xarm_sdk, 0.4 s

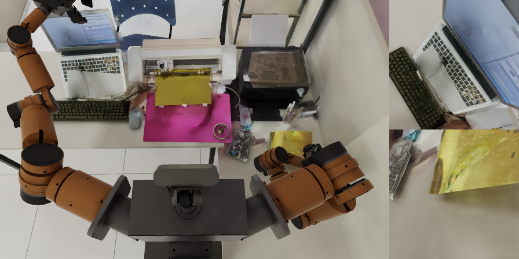R 222 -589 70, 48 25 -84, 64 56 53, 16, tips -97 -83 139, -83 -96 143, -58 -110 138, -37 -90 43, -19 -109 34. L 790 483 504, 5 -22 -97, 98 18 1, 79, tips -96 68 154, -123 149 153, -100 170 151, -37 90 44, -18 109 35. Camera -223 -21 1391, 43 0 -90, -1 -100 -1
right.set_servo_cartesian([222.2, -588.9, 69.8, 148.0, 6.2, 127.1])
right.set_gripper_position(89)
right.move_thumb(-96.6, -83.1, 139.3)
right.move_index(-82.6, -96.4, 143.1)
right.move_middle(-57.6, -109.6, 137.7)
right.move_ring(-37.1, -90.4, 43.1)
right.move_little(-19.2, -109.2, 34.3)
left.set_servo_cartesian([789.8, 482.6, 503.6, 179.3, 12.8, 100.1])
left.set_gripper_position(447)
left.move_thumb(-96.3, 68.5, 153.8)
left.move_index(-123.0, 149.3, 153.1)
left.move_middle(-99.7, 170.2, 151.3)
left.move_ring(-36.5, 90.4, 43.6)
left.move_little(-18.2, 109.1, 35.2)

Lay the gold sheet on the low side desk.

right.set_servo_cartesian([211.2, -596.1, 30.1, 158.6, 3.9, 128.3])
right.set_gripper_position(147)
right.move_thumb(-96.6, -82.2, 140.4)
right.move_index(-88.6, -106.2, 149.9)
right.move_middle(-64.9, -121.3, 143.3)
right.move_ring(-37.6, -90.8, 42.3)
right.move_little(-19.3, -109.3, 34.1)
left.set_servo_cartesian([789.8, 482.6, 503.6, 179.3, 12.9, 100.0])
left.set_gripper_position(442)
left.move_thumb(-96.7, 68.9, 153.5)
left.move_index(-123.3, 149.6, 153.1)
left.move_middle(-100.2, 170.8, 151.1)
left.move_ring(-36.7, 90.4, 43.2)
left.move_little(-18.4, 109.4, 35.1)
